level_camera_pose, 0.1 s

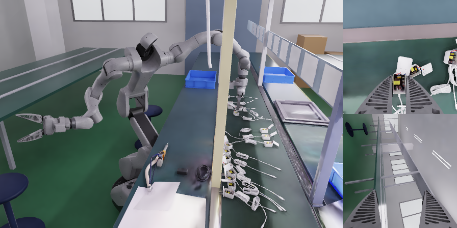R -754 556 1138, -78 -18 -60, 6 -98 21, 119. L 525 735 1882, -2 100 1, 23 0 97, 35. Base. Head 32 44. Camera 822, 0 39 92, 100 0 0
R311639534422482440506402521119 L631684721498600501523500597035 B500500500 E500500

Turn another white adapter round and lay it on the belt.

L633681720501600501523499597028 E500499
